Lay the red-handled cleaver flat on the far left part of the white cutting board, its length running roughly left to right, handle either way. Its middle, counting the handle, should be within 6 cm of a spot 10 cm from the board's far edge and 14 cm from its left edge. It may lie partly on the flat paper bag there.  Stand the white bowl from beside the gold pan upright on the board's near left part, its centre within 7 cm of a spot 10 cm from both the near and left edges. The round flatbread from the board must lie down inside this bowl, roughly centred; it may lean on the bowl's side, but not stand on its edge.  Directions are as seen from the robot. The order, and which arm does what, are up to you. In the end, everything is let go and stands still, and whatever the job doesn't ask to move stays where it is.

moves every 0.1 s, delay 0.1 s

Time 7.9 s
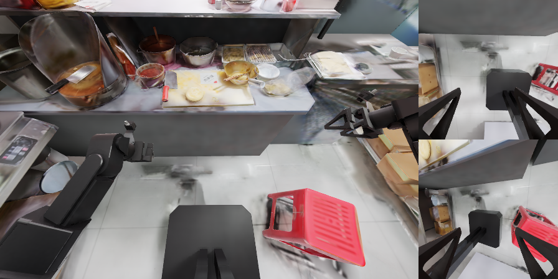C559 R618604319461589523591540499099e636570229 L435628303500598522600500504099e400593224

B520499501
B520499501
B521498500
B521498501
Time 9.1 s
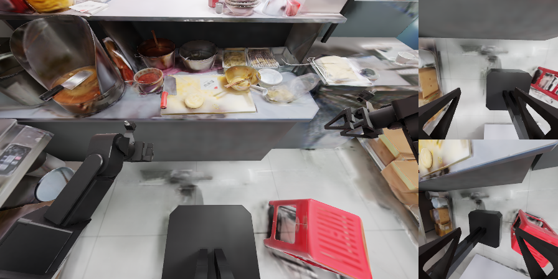C559 R618604319461589523591540499099e636570229 L435628303500598522600500504099e400593224

B521498501
B521498501
B520498501
B520498500
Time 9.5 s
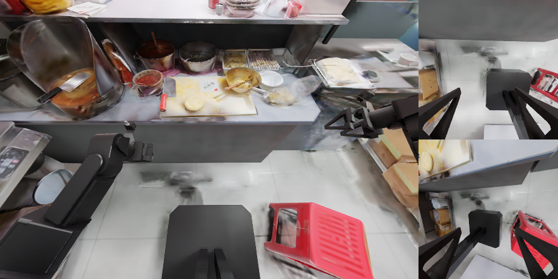C559 R618604319461589523591540499099e636570228 L435628303500598522600500504099e400593224

B520498501
B520498501
B520498501
B521498501
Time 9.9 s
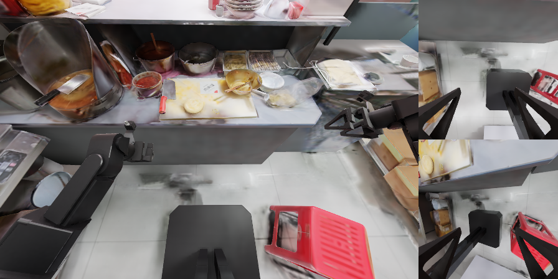C559 R618604319461589523591540499099e636570229 L435628303500598522600500504099e400593224

B521498501
B521498500
B521498500
B520498501
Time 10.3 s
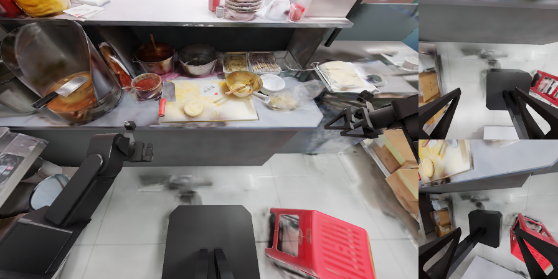C559 R618604319461589523591540499099e636570229 L435628303500598522600500504099e400593224

B520498501
B520498501
B520498501
B520498501
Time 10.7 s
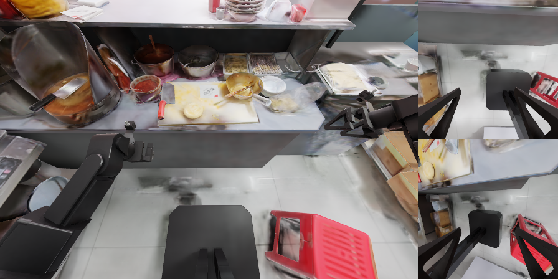C559 R618604319461589523591540499099e636570229 L435628303500598522600500504099e400593224

B521498501
B521498501
B521498501
B521498500
